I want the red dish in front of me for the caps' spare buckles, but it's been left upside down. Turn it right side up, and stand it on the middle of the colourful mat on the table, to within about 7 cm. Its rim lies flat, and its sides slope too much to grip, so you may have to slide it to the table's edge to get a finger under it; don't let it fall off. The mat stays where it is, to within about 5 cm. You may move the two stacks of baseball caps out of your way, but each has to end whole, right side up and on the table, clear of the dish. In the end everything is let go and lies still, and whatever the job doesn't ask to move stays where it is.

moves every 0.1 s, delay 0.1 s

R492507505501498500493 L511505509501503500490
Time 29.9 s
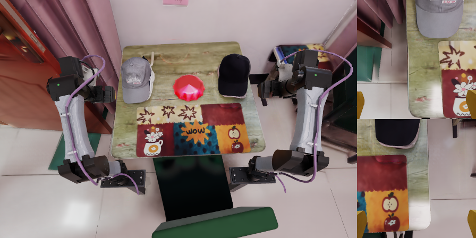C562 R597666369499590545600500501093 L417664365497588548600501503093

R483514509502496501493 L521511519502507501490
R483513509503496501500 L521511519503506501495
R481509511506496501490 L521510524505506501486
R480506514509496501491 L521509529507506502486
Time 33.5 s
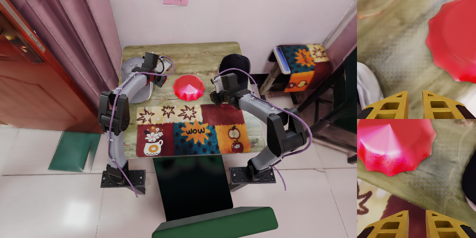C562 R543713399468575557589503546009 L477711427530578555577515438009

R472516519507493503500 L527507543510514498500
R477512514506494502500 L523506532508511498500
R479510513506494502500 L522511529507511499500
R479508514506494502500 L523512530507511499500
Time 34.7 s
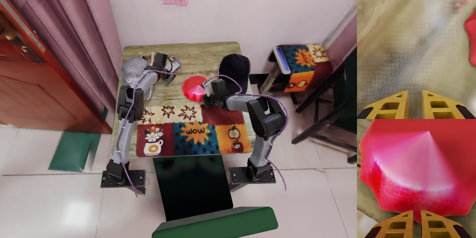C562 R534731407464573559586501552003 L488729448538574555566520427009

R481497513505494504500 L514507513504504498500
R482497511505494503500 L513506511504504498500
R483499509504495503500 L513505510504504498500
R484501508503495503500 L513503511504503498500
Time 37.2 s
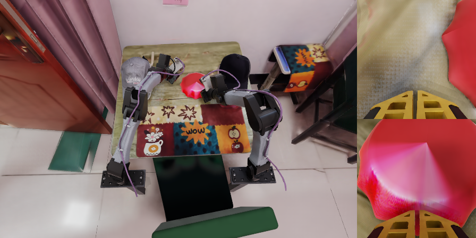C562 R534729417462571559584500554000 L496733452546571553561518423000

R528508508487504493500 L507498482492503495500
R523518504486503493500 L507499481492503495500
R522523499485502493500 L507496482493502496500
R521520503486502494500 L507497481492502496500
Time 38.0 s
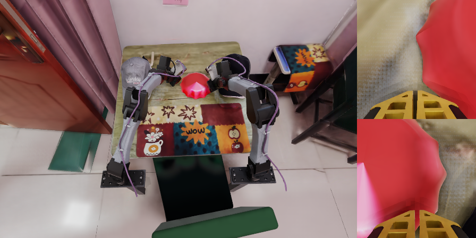C562 R543728429470579554587499549000 L500736447554570546556509418000

R501512493493502497500 L512495485495499499500
R500511492493502498500 L510495485495499499500
R498510492494502498500 L509496485495498499500
R497510493494502498500 L508496486495498499500
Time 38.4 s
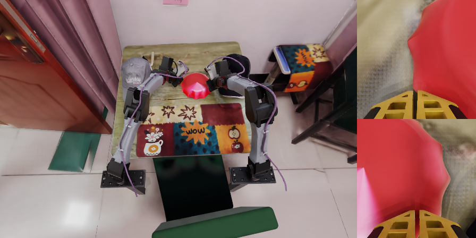C562 R542729430470579553587499550000 L503736446556570545556509418000

R498511492493502497500 L508496486495498500500
R500512490493502497500 L508496486496499500500
R501514488493502498500 L507496486496499500500
R502515487493502498500 L507496486496500500500
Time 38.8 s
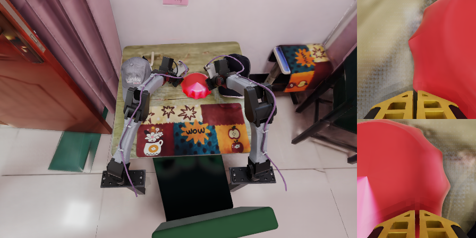C562 R541728431470579554587499550000 L503736446555569546557508418000

R502515487493502498500 L507496486495500501500
R502515487493502498500 L507496486495500501500
R502515487493502498500 L507496486495500500500
R502515487493502498500 L506497487495500500500
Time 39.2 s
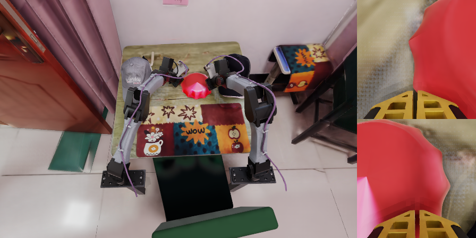C562 R541728431471579554587499549000 L503736446554570547558509419000

R501514487493501498500 L506497489496501499500
R501513488494500498500 L506498492497502499500
R500513489494500498500 L505500494498502499500
R500513489494499499500 L504501495
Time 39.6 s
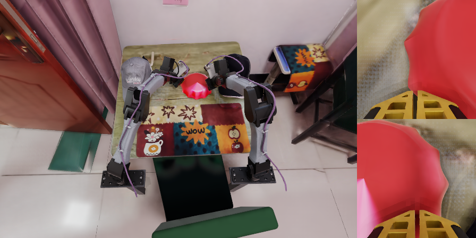C562 R541728431472579554588499547000 L504735444553571546559507420000

R500512489494499499500 L504502496
R500512489494499499500 L504502496
R500512489494499499500 L504502496
R500512489494499499500 L504502497
R500512489494499499500 L504502497
R501512489494499499500 L503502497
R500512489494499499500 L503502497
R500512489494499499500 L503502497
R500512489494499499500 L503502497
R500512489494499499500 L503502498
R500512489494499499500 L503502498
R500512489494499499500 L503502498
R500512489494499499500 L503502498
R500512489494499499500 L503502498
R500512489494499499500 L503502498
R501504494493495495500 L503502498
R502497499491491492500 L503502498
R505495498491485488500 L501502499
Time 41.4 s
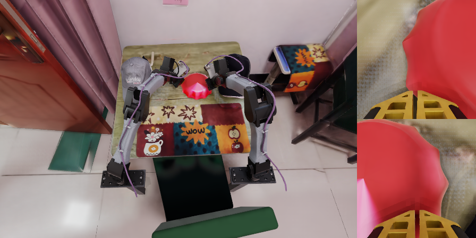C562 R542728431474582552588498547000 L504734443555571544558506419000

R507493496492481486500 L499503500
R511495494493478485500 L499503501
R514497494494477484500 L491503507501497503500
R517496495495477483500 L479502515503494503500
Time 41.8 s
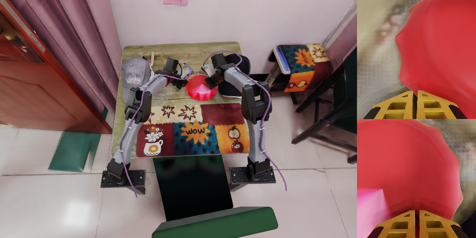C562 R542728429478590537577493563000 L512735437560571537552501415000

R520497495495477483500 L476500519504493503500
R523497496495478482500 L477500519504493503500
R525497496495478481500 L480500517504494503500
R526500496495479480500 L488499513504496502500
